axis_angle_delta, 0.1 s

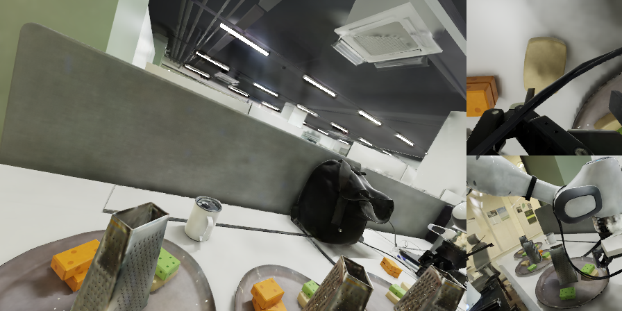R 507 -495 73, 8 12 -99, -75 66 1, 81. Camera 312 513 346, 88 -45 -16, -37 -86 36

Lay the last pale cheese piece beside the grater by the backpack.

position: 1.5 -1.5 -1.6; rotation: 0.03 -0.27 -0.96 4.8; gripper: 8.0
